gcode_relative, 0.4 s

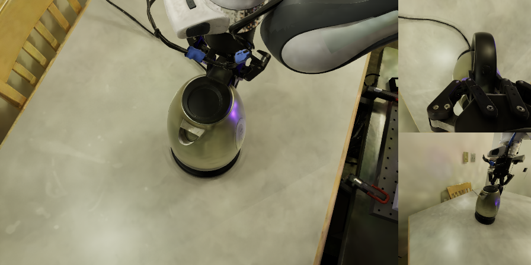R 522 87 238, 0 1 -100, -99 13 0, 43. Camera 445 410 803, 13 -34 -93, -93 -36 0

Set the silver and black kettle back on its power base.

G91 G1 X-0.8 Y0.0 Z-4.1 A0.0 B0.0 C0.0 S3.4
